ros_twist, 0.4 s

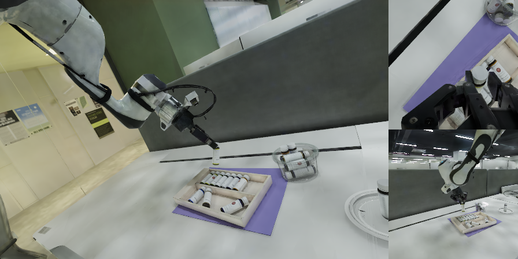R 681 27 137, 11 -52 -85, -81 -55 23, 22. Camera 160 -340 374, 75 61 -24, 51 -78 -38

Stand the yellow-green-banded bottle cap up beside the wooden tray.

twist: {linear: {x: 0.000, y: 0.288, z: -0.067}, angular: {x: -0.25, y: -0.45, z: 0.03}}
gripper: {position: 0.000}
